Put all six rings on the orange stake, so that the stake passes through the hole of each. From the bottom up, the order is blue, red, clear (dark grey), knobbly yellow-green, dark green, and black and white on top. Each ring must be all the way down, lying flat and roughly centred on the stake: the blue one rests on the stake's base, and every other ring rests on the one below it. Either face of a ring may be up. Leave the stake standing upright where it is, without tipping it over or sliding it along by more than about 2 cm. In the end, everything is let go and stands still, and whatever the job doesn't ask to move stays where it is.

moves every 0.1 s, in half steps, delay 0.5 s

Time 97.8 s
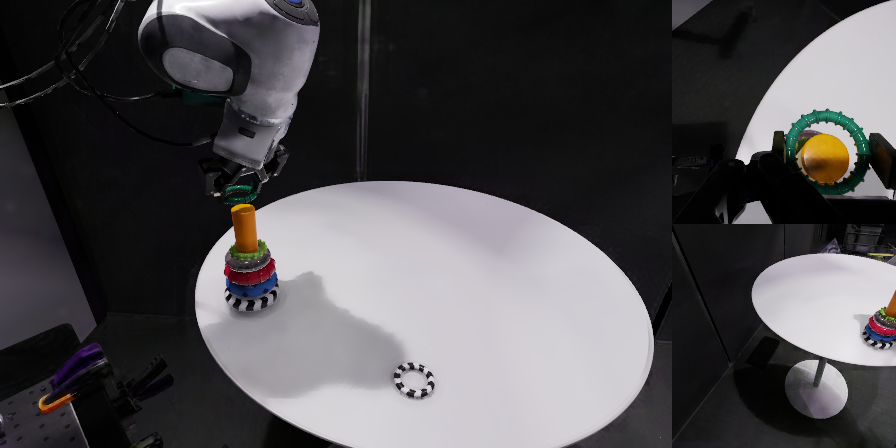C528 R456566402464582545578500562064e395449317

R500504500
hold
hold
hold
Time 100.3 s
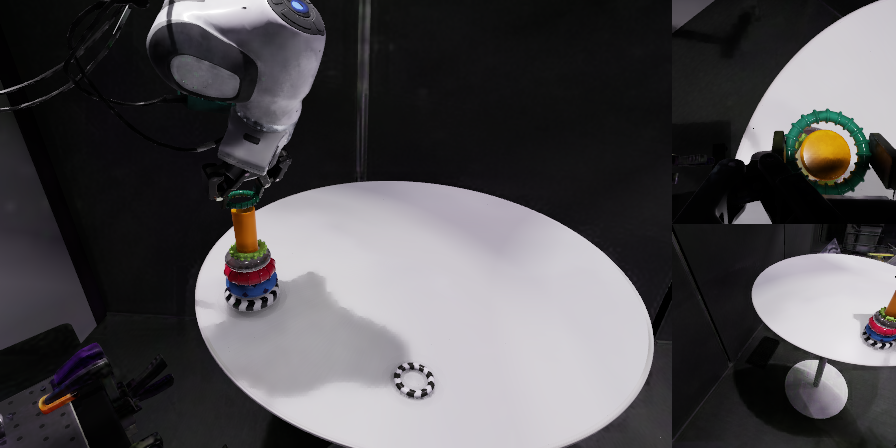C528 R456569402463582544578502563064e397450318

R501522503
R501522504
R501520504
R498520506
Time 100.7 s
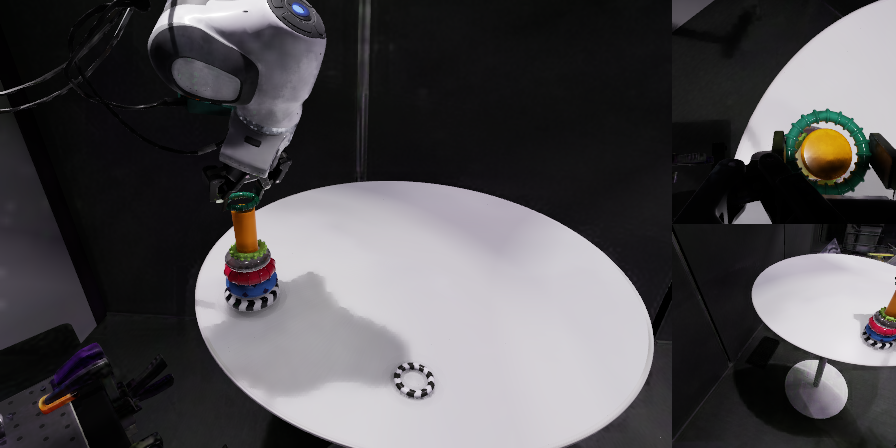C528 R456570402463582543577501564064e398450318

R498522506
R498520506503504499490
R498522506503506499490
R498522506504506499490
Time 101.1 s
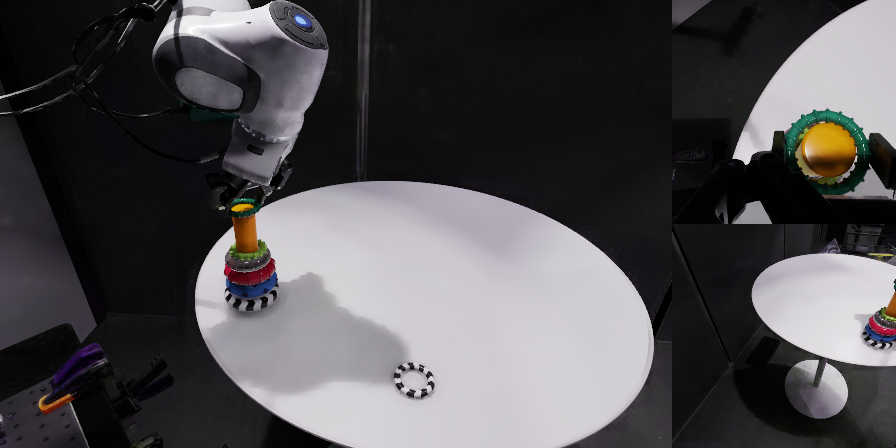C528 R456573401463582543577502564064e399450319

R496520505504504499490
R496522505
R496522505
R496522505
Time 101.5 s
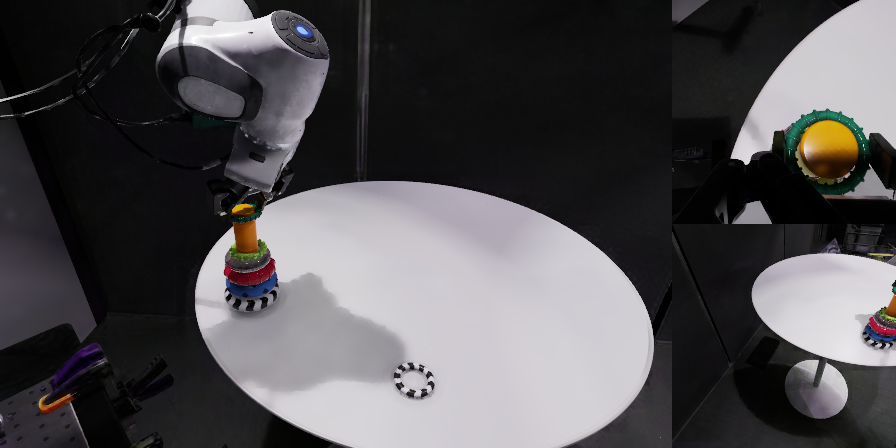C528 R457575401463582542577502564064e401451320

R496522505503504497490
R496522505503504497490
R497520503
R497522503
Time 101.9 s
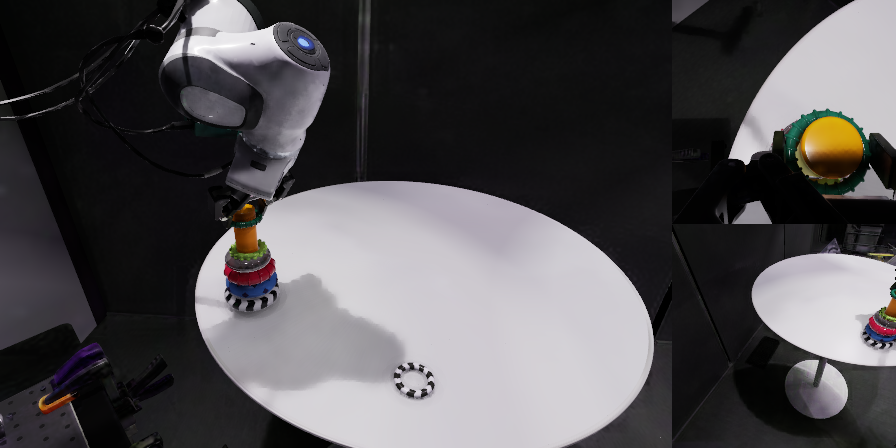C528 R457578401462582543577502564064e402451321

R497522503
R495522503
R494522504
R494524504
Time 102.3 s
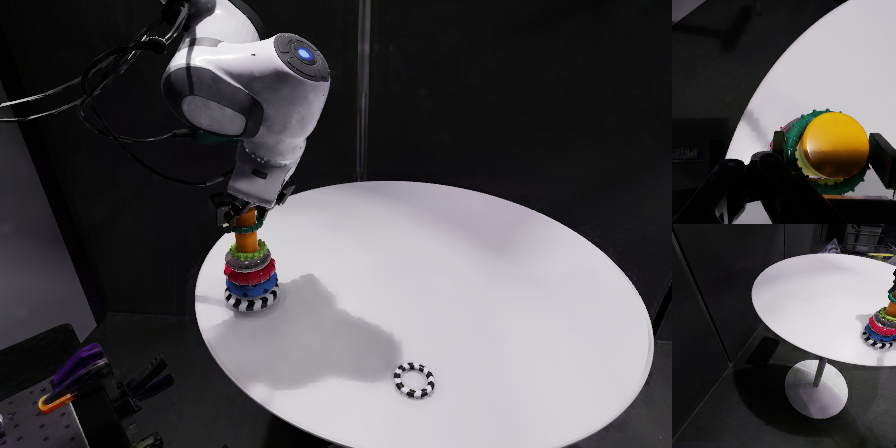C528 R457581401463582543577501564064e404452322

R496522505
R497522503
R497522503
R497522503
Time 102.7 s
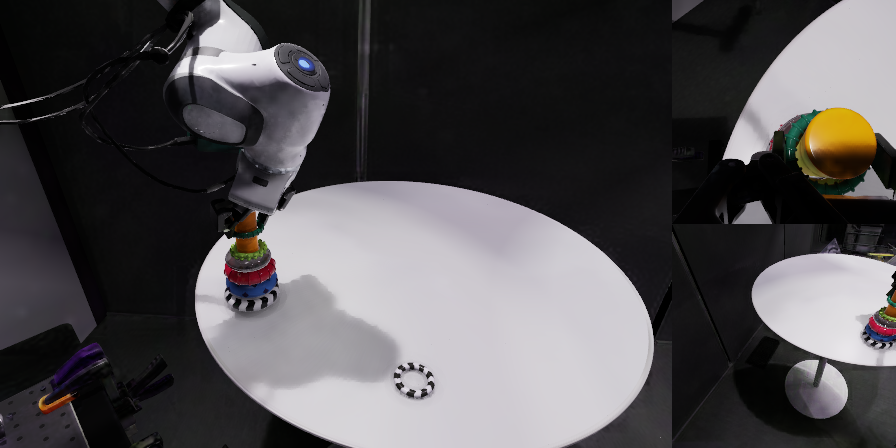C528 R457583401463582543577501564064e405453323

R496522505
R494524504
R496522505
R497522503
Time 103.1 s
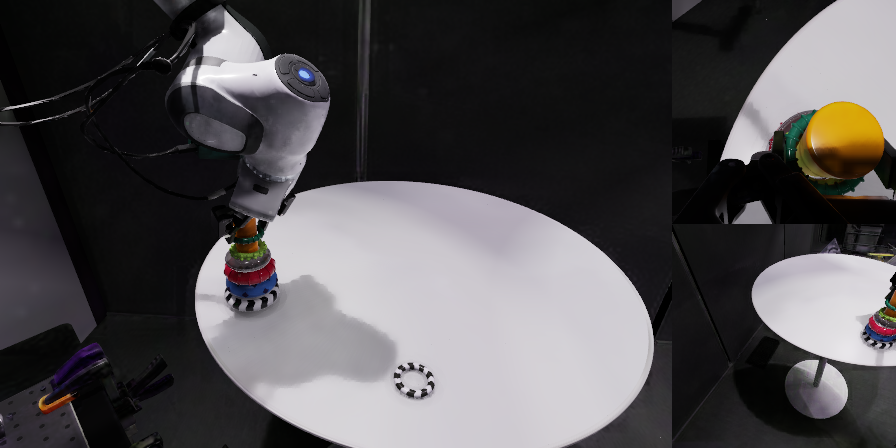C528 R457586401463582543577501564064e407453324

R497522503
R496520505
R496522505
R496524505
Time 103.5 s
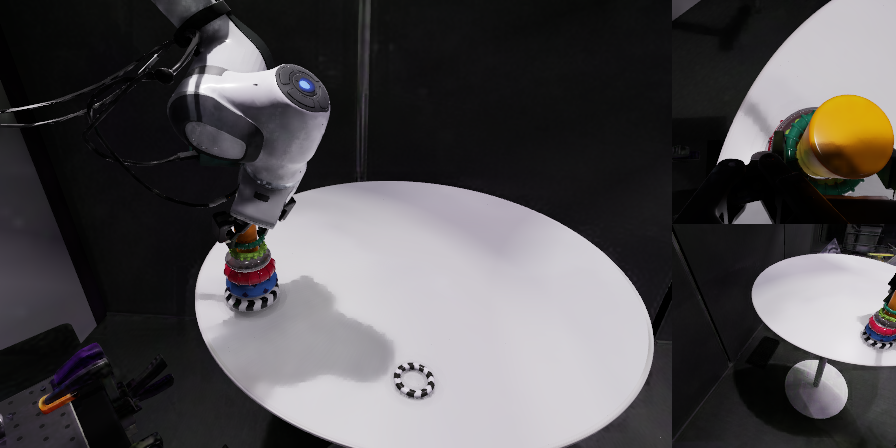C528 R457589401462582543577501564064e409454325

R497528503
R500500500500500500490
hold
hold
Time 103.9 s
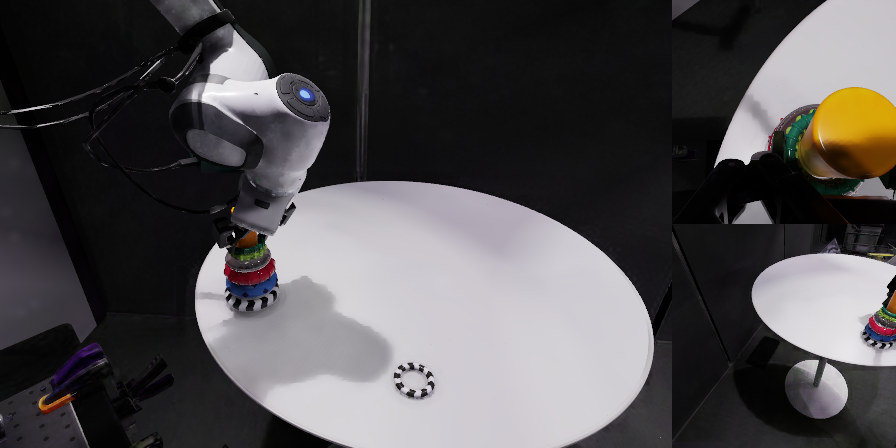C528 R456591401462582544577501564064e410455326

hold
R500500500500500500517
R500500500500500500517
R500500500500500500517
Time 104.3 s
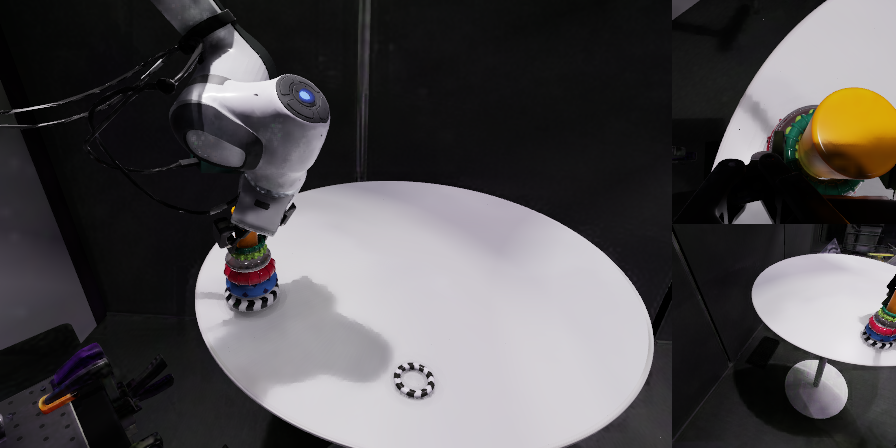C528 R457591401463581544577500564064e410455326

R500500500500500500508
hold
hold
hold
hold
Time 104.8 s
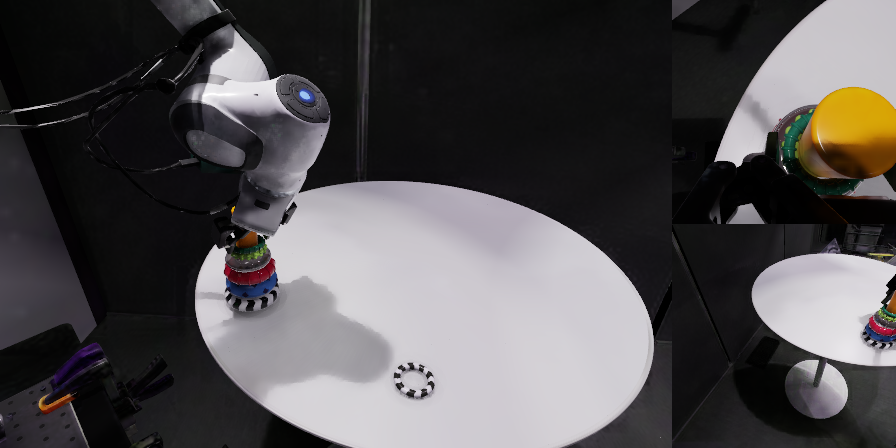C528 R457591401463581544577500564076e410455326

hold
hold
hold
R511480487
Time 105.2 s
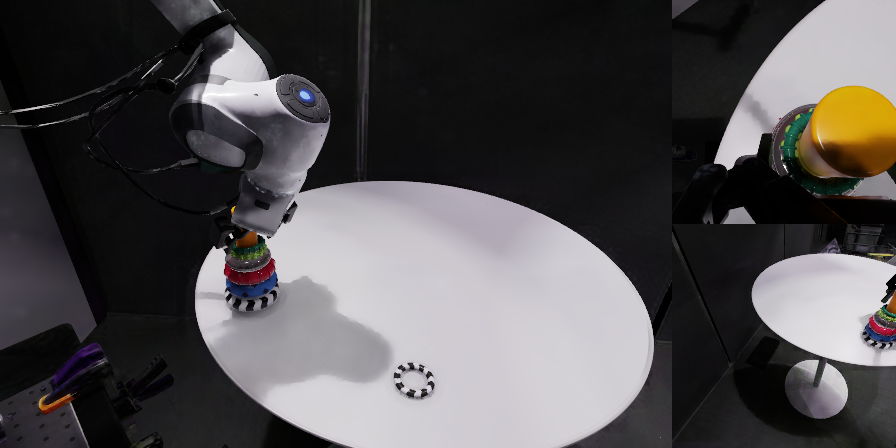C528 R457591401463582544577500564080e410455326

R522460473
R539462452
R553468436
R548478438
R553492437
R556502439
R565512437
R557514449
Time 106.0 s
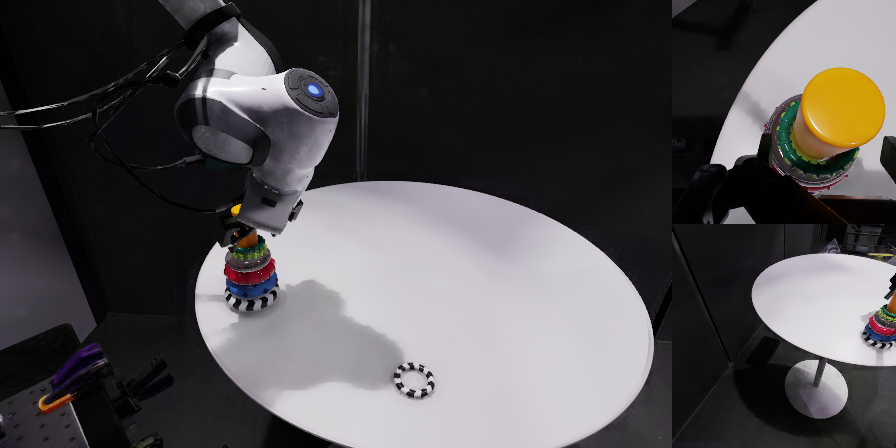C528 R461588398463582544577500564080e410454325

R561522451
R563526451
R570530448
R561526457
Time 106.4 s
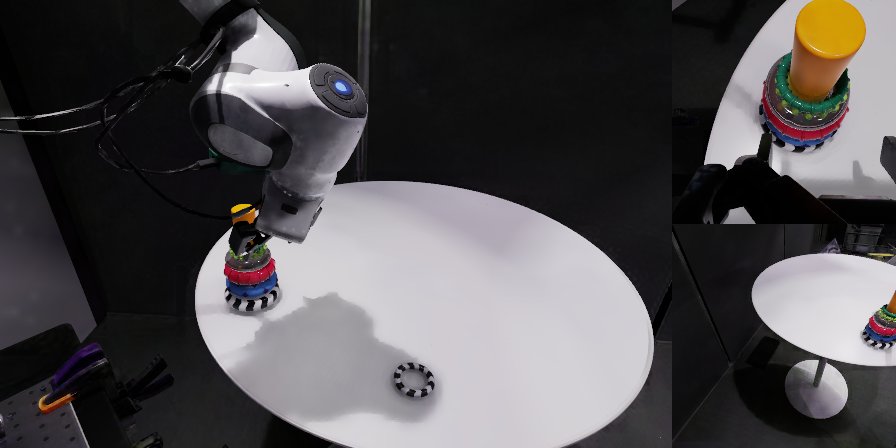C528 R469587389464582545577499563080e412455322

R563528456499500504500
R565530456
R573532453
R560528459
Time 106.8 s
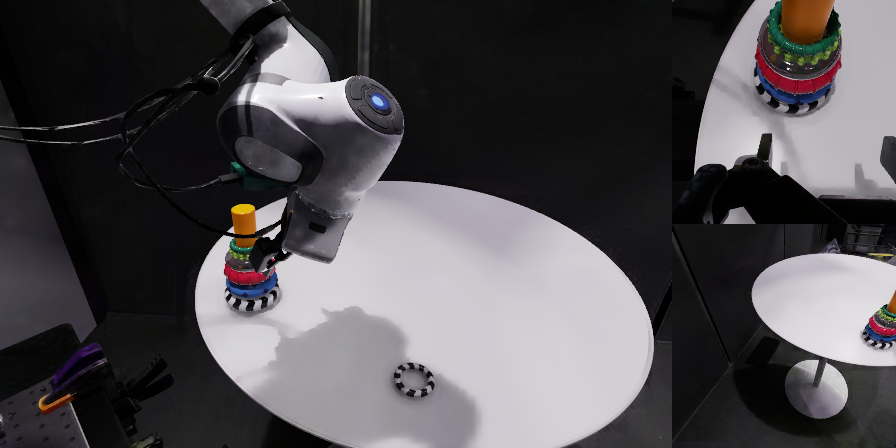C528 R478589381464582545578499563080e417457322

R563532458
R567534457
R573536453
R562530460
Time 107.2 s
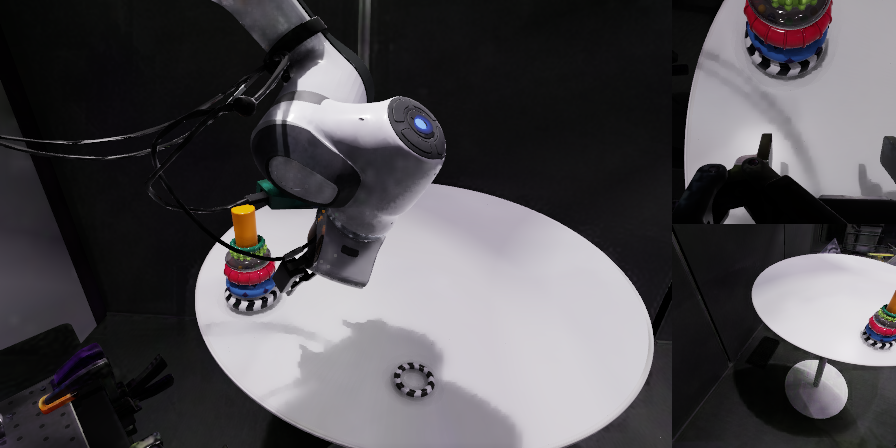C528 R487593375465582545578500562080e424460322

R565534458
R567536457
R574538455
R563532462
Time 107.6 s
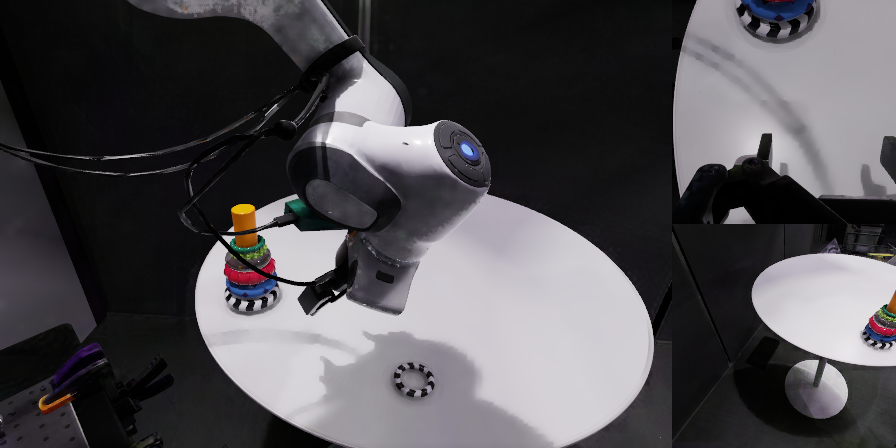C528 R497598368465582544578500562080e431465322

R566536461
R563536462
R563534462501498503500
R558532465
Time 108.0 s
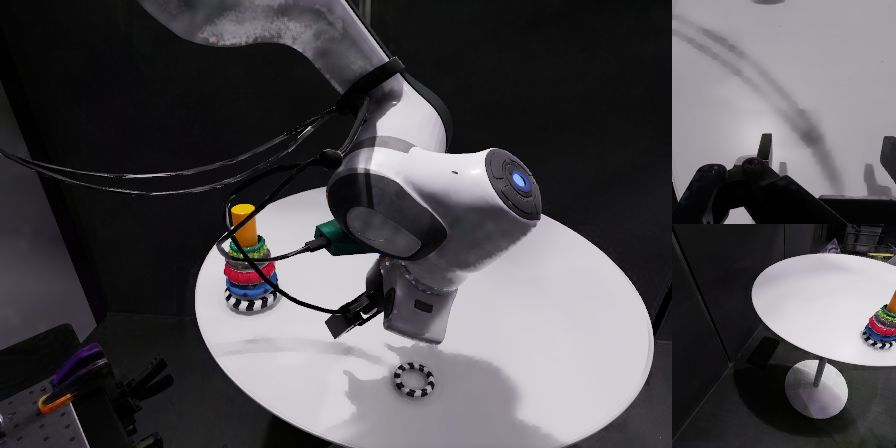C528 R506602361465582544578500562080e438471321

R545526473
R537522479
R531516483
R527514484
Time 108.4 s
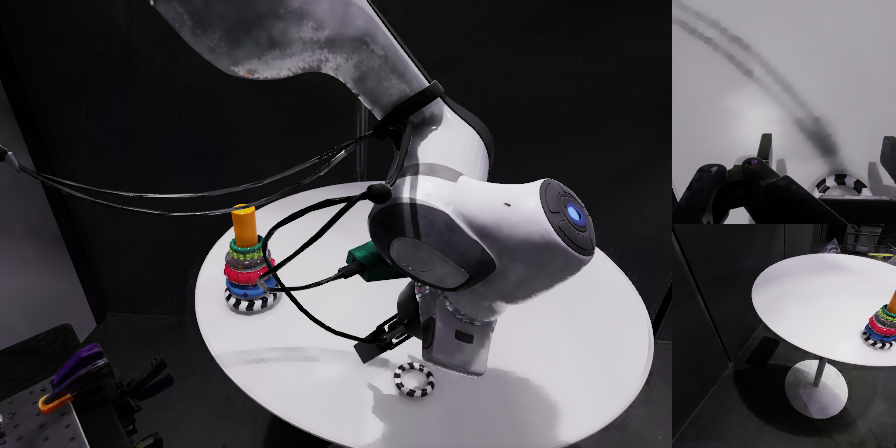C528 R515607355465582544578500562080e445477320

R522510484
R520510485
R517510487
R517510487
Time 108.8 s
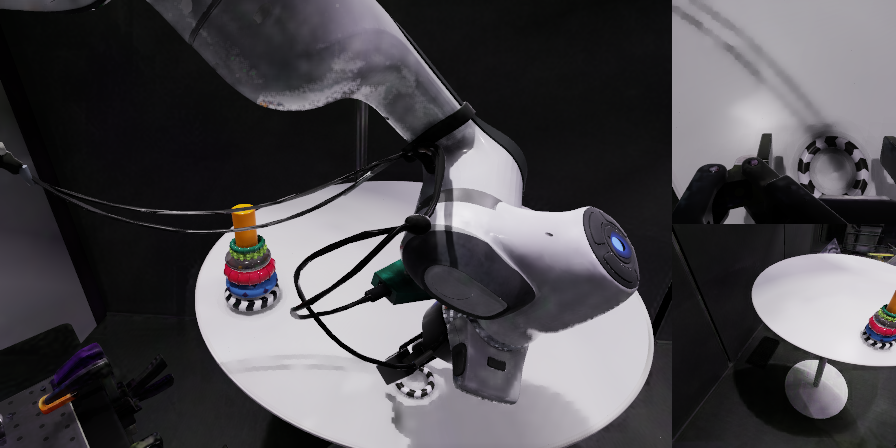C528 R522611351465582544578500562080e450483318

R515508486
R510506489
R507504492
R502502494
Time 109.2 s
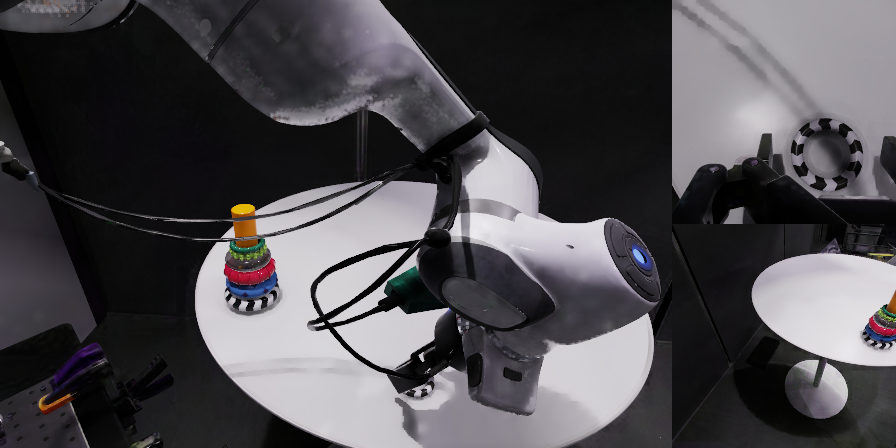C528 R525612349465582544578500562080e452486318

hold
hold
hold
hold
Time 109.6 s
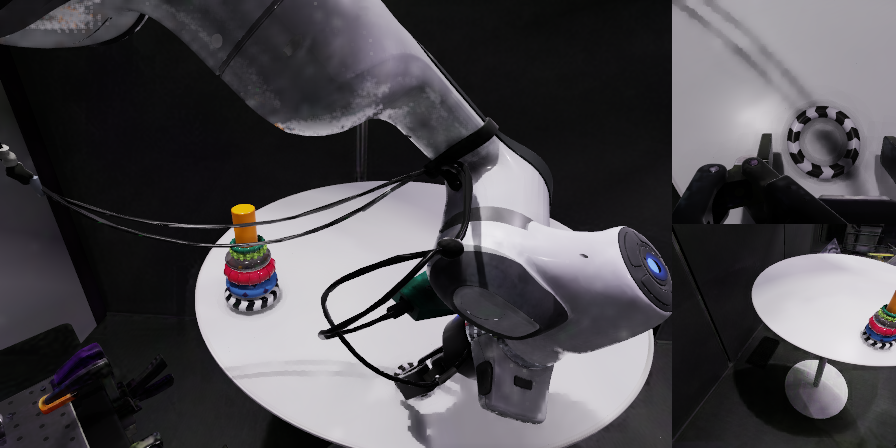C528 R527614348465582544578500562080e453488317

hold
hold
R501500504
R501500504
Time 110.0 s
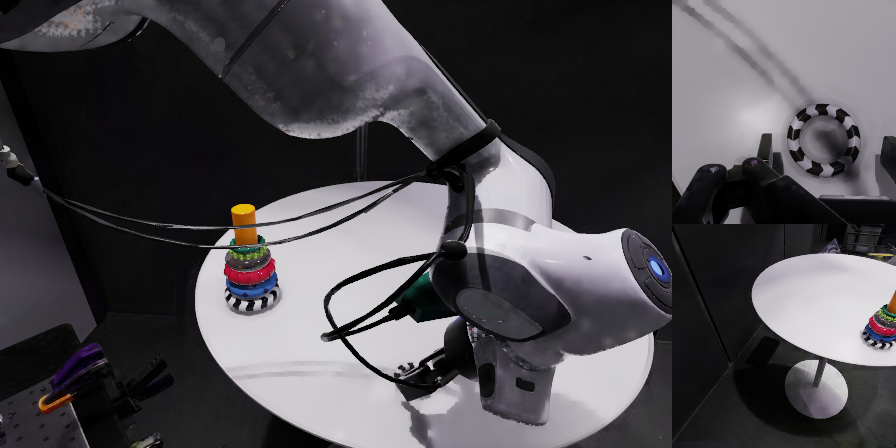C528 R527614348464582544578501563080e454489317

hold
hold
hold
hold
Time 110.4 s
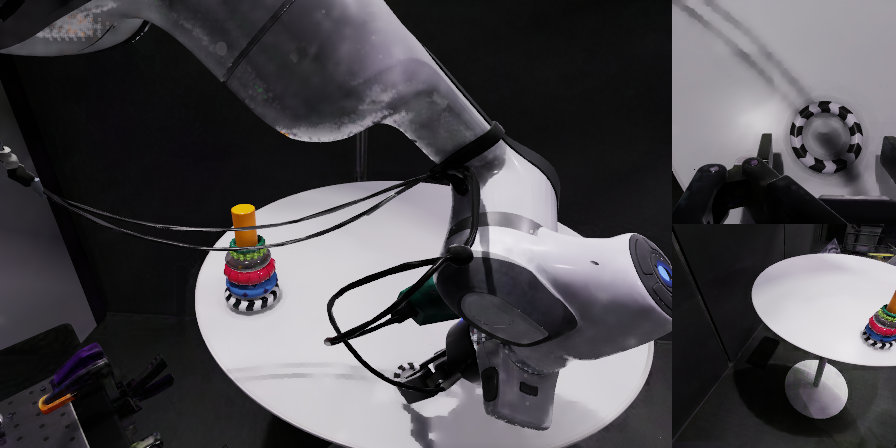C528 R527614347463582544578501563080e454489316

R496508507500502500500
R493518515
R491526520
R491532522
R494528517
R500524513499504496500
R503516509497506495500
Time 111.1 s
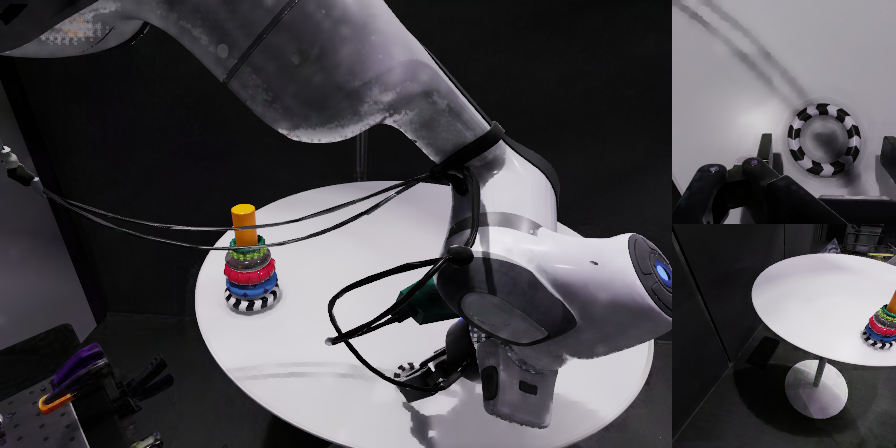C528 R527614348463582545577501563080e454490316

R506510506497506495500
R506508506497506495500
R506506506497506495500
R506506506497506495500
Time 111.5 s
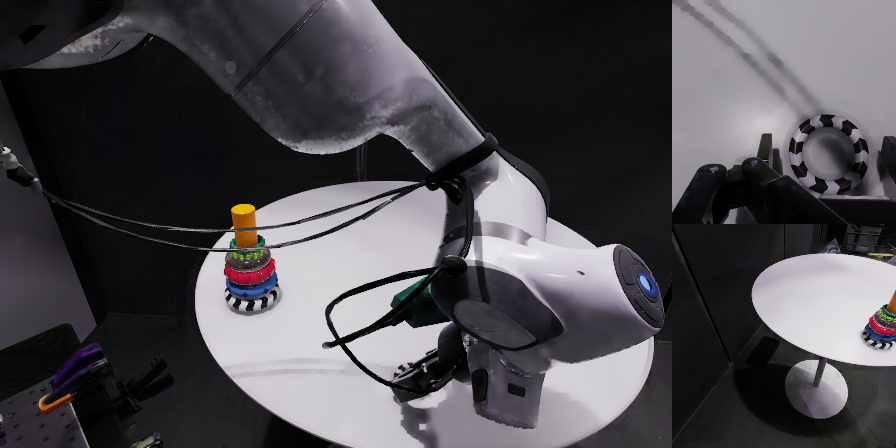C528 R525617350461581545577502564080e455491317

R502506507499504496500
R497504508
R496500505
R496498501
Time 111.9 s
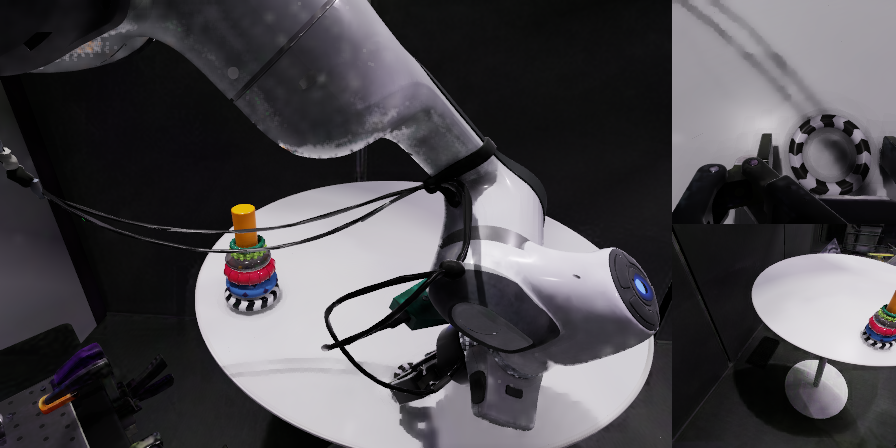C528 R525618350461581545577501564080e455491317

R497494497
R497494495500500500466
R499492496500500500466
R498492499500500500470
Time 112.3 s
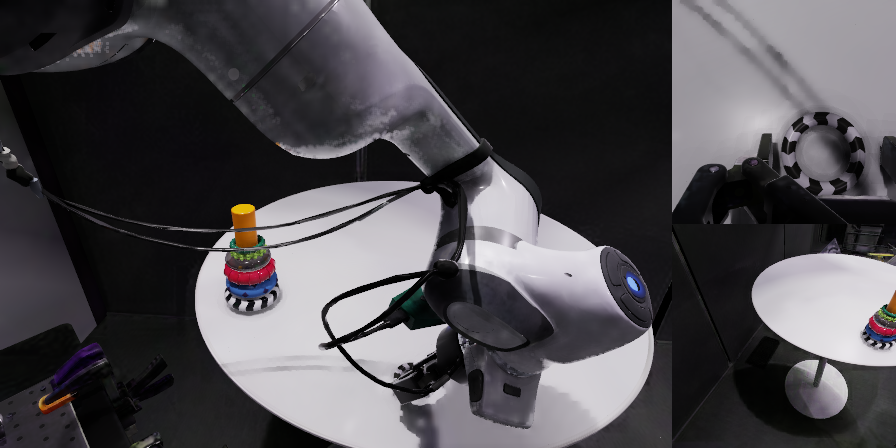C528 R526619351464582545578500563080e455491317

R497494501500500500480
R496496501500498500485
R497498501500498500485
R498500499500498500485
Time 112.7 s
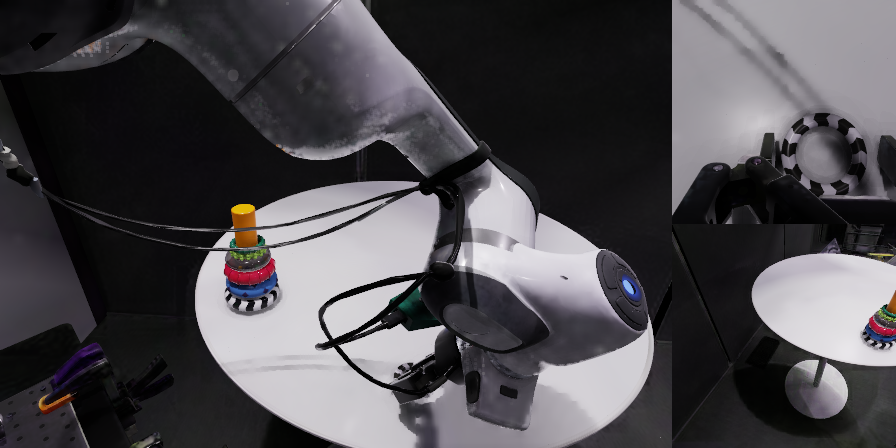C528 R526620351464582545578500562072e455491318

hold
hold
hold
hold
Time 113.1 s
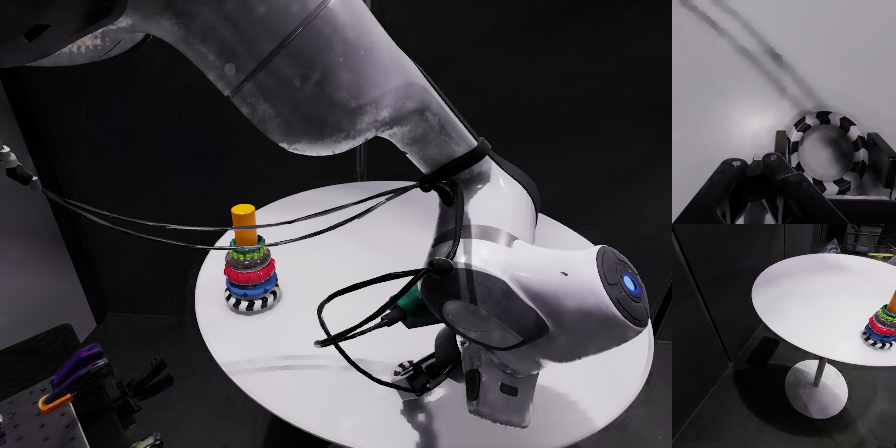C528 R526619351464582545578500562061e455491318

R495488503
R492478506
R478452516
R465430522
R446404537
R428384546
R412376555
R402372560
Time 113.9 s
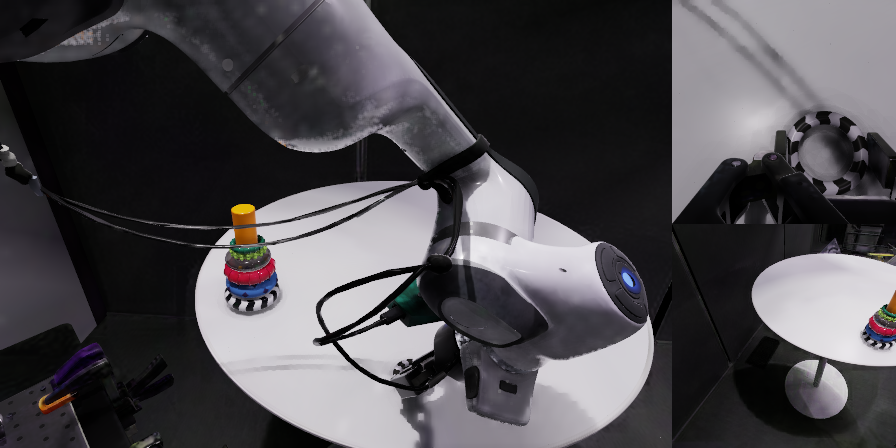C528 R525618352464582545578500562061e454489318

R395378562499504504490
R392382565501504504490
R389390566501506504490
R389396568499506504490
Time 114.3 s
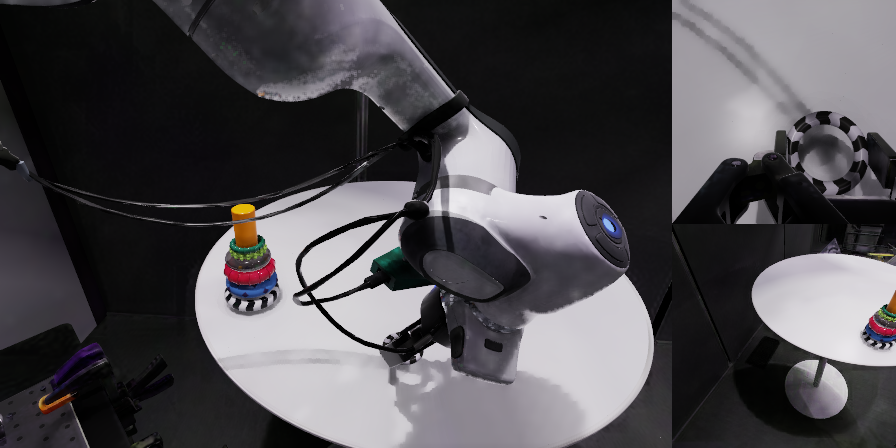C528 R520606357465582545577499564061e447480319

R388402570499506502490
R387408572
R399422568
R410436561
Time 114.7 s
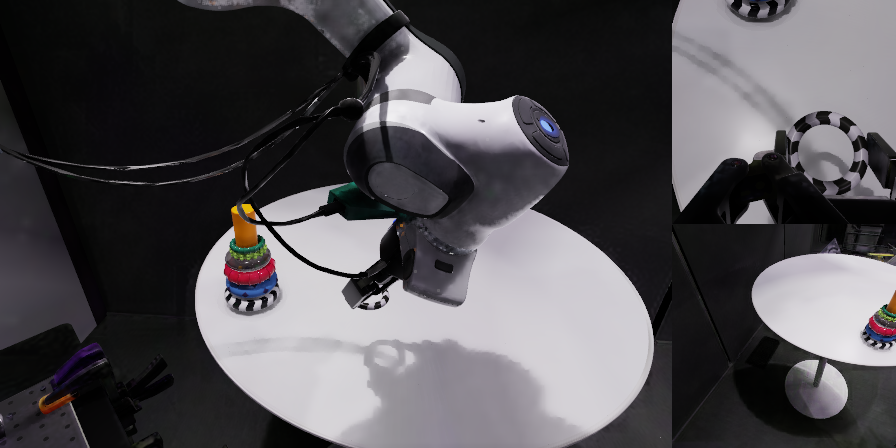C528 R507589366464582544577499564061e434467320

R423448554498506499490
R451466539498506499490
R453472539499506497490
R451476545499508497490
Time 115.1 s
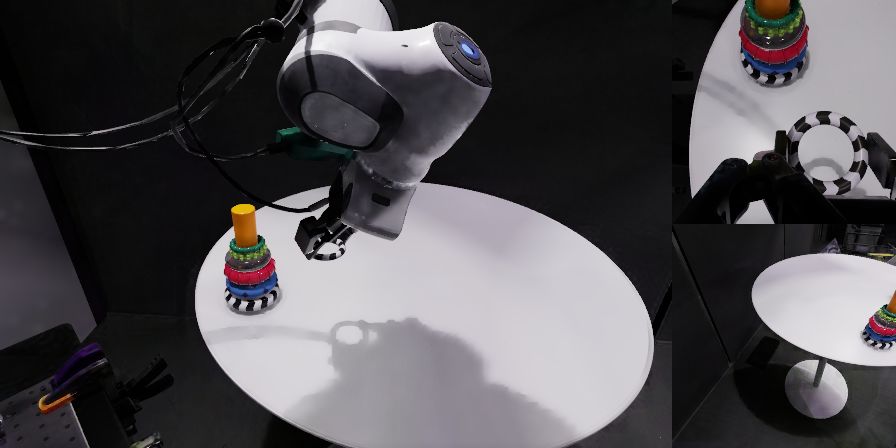C528 R491575377463581545577500564061e419457319

R441474556499508497490
R457476547499506497490
R454480548499506497490
R456486544499506497490
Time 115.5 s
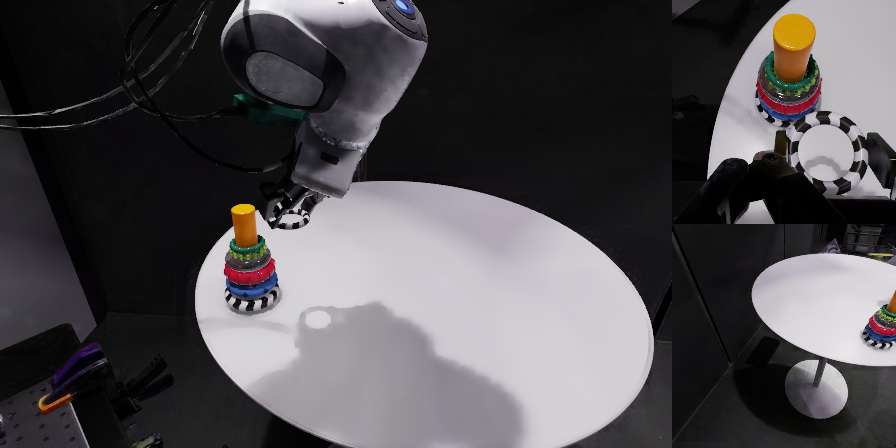C528 R478568384462581544576501565061e408452318

R455490546499506497490
R460492544499506497490
R471492537499506497490
R479494531499506497490
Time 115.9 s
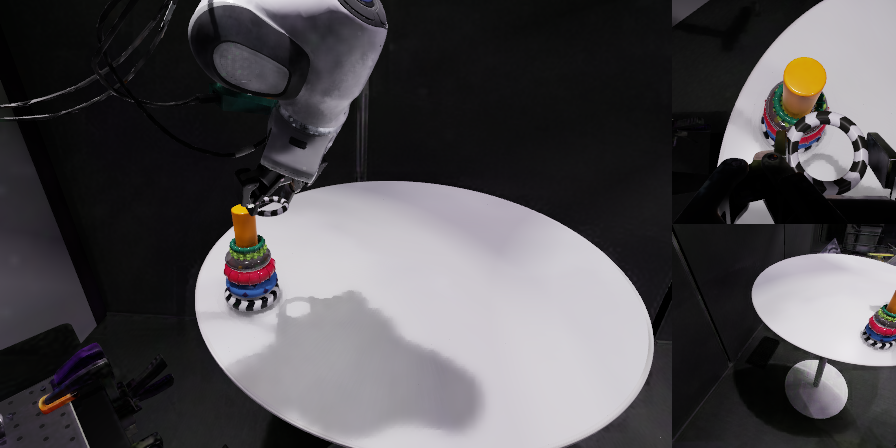C528 R470566391462581544576501564061e402451317

R487496527499506497490
R489498526499506497490
R491500527501506498490
R493498527501506498490
